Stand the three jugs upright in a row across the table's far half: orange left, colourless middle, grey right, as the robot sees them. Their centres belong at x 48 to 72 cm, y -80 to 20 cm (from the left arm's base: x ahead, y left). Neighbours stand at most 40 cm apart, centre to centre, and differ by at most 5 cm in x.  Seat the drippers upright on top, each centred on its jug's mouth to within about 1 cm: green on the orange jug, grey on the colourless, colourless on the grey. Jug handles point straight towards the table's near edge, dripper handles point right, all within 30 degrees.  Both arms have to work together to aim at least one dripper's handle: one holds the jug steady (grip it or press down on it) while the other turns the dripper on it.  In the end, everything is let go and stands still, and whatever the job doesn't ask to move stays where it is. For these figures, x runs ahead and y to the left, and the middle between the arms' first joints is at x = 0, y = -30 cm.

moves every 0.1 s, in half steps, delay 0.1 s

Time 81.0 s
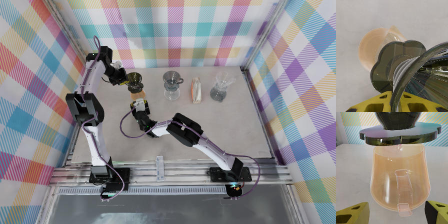C560 R454695383471508595596502529049 L440669397534590529589460522005

R498520529496500492500
R498516526496500492500
R498514526495500494500
R502514527495500494500
R504514528495500494500
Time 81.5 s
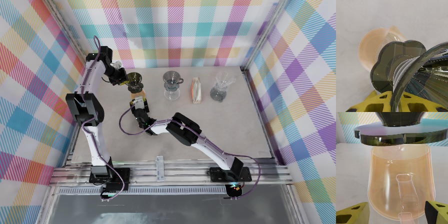C560 R452696386471509595596501529049 L440669397534590529589460522005

R505514524496500495500
R507516518496500495500
R506516512495500494500
R507512510495500494500
R507510510496500495500
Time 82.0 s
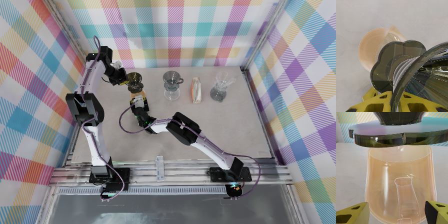C560 R452696388471510595596501529049 L440669397534590529589460522005

R506508509
R506506509
R504504508
R502502504
R500502500500498500460
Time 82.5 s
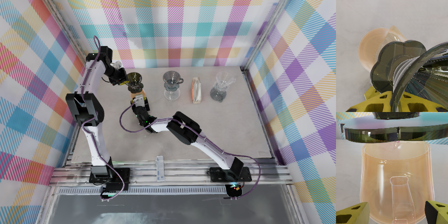C560 R452697389472511595596499529049 L440669397534590529589460522005

R498502499500498500460
R498500499500500500470
R501500498500500500488
R501500498500500500489
R501500498500500500489
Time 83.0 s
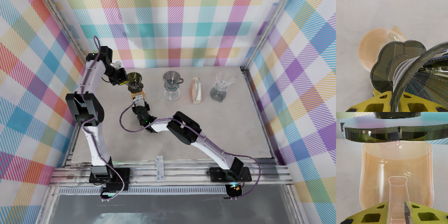C560 R452697389471512595596499529013 L440669397534590529589460522005

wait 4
L497502508500504503497
L495504516501506506497
L493504522501508506497
L491508528501508508497
L491512516498506509497
L491512506497506508497
L492510501497504508497
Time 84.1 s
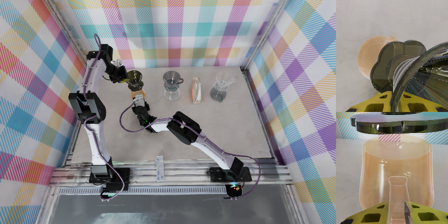C560 R452697389471512595596499529013 L440669400534589530589460520005

L492508504498504506497
L491508506498502506497
L491510506498502506497
L492518504498502506497
L493522500
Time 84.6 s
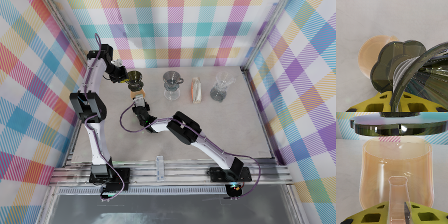C560 R452698389471511595596499529013 L440670400533590528590461519005

L493522500
L496526499
L495518504
L497508508506500502497
L497500510509500502497
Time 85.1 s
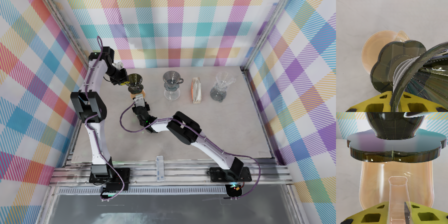C560 R452698389471511595596499529013 L440673399532591525591463520005

L497500508506498502497
L495496506506498502497
L496494505
L498506503
L496518502
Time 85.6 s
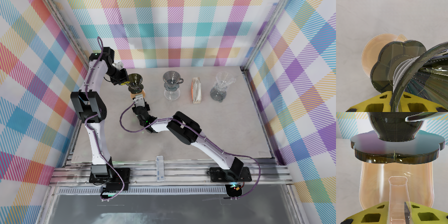C560 R452698389471511595596498529013 L440674400532591527591462519005

L496516502
L496516502
L496516502
L496516502
L497516500499490502497
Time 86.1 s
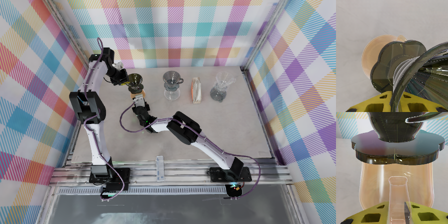C560 R452698389471511595596498529013 L440674400532590528591462518005

L498516496499480502497
L499516492499464502497
L501514488497454500497
L504516485494446501497
L505516484494442501497
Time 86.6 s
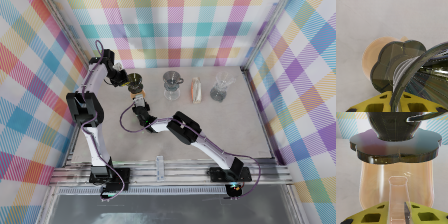C560 R452698389471511595596498529013 L440674399528590535587461529005

L506516482494440501497
L507516480493438500497
L509516482493438500497
L506516482493436500497
L506516482493436500497
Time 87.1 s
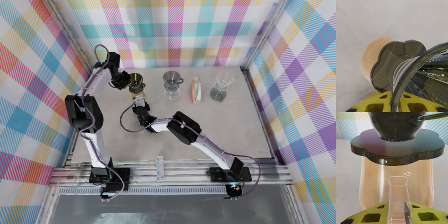C560 R453697389471511595596499529013 L442674396515590542574462556005

L506516479494436498497
L504516481496444499497
L502516481496452499497
L496516485494466501497
L495516486494476501497
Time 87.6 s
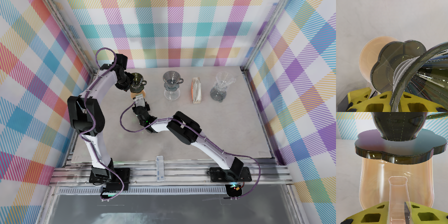C560 R453698389471511595596499529013 L444674395503590544554462575005

L494504488494484501497
L494494488494490501497
L494494488494492501497
L494494488494492501497
L494494488494492501497
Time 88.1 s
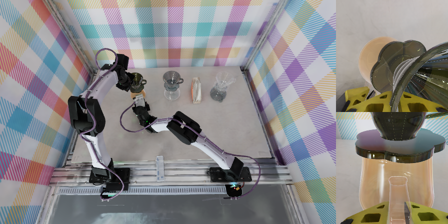C560 R453698389471511595596499529013 L444674395501590544550461577005

L496494489496494502497
L496494489496494502497
L494494491496494502497
L494494491496494502497
L495494494
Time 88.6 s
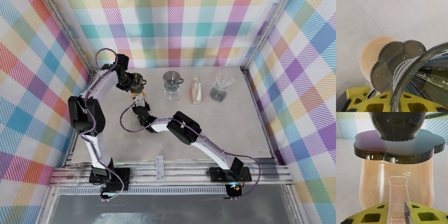C560 R453698389471511595596499529013 L444674394500590543549462579005

L497500498
L497504500
L498504503
L496504502
R497500500500500500540 L497504500500500503540
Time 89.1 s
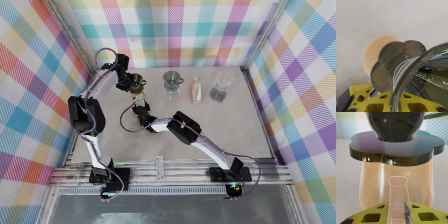C560 R453698389471511595596499529013 L444674393499591542547463580005

R499500502500500500540 L497504500500500503540
R499496502502500501530 L496504502502500501534
R499482504505502506500 L499502504502502501508
R498480503507502508500 L499502504
R498480503507502508500 L499502504
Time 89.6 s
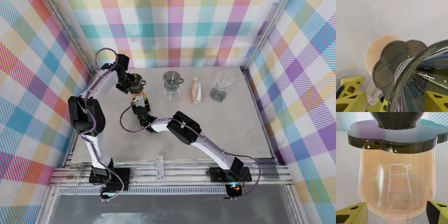C560 R453700389471516594595496530052 L444674393499591541547464581049

R499480504507502508500 L499502504
R499480504507502508500 L499502504
R505480484505502506500 L500486497
R510484463 L500468487
R521486441 L500446477
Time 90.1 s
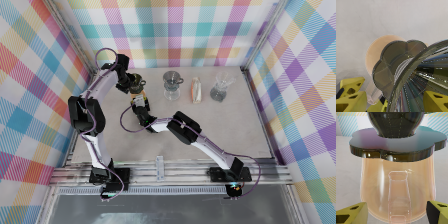C560 R453700388471513595595498530052 L444674393498591541547464581049

R518468429 L500428470
R506442442508502509500 L500424473
R502432454509502512500 L502418474506500499500
R508436469507504510500 L502428474
R515444474504506508500 L501436476
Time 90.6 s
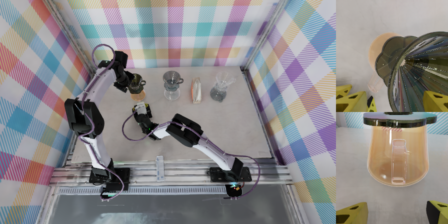C560 R456701377469515594595496532052 L443667390498591541548464580049

R511446476504506508500 L500440477
R505450476504504508500 L500444477
R504456478504504505500 L501448478
R506458479504504505500 L500448480
R506460482504504505500 L502450481
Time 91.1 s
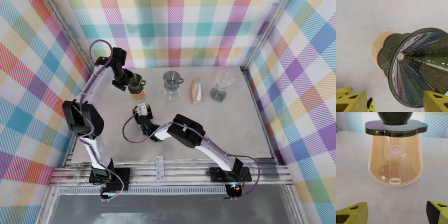C560 R458698374470514594595497531052 L444662388498591540548465581049

R506458482504504505500 L500448483
R505458484502504507500 L500452483
R504460485504504505500 L501458486
R501462488502504507500 L501464486
R502466491504504505500 L502468487
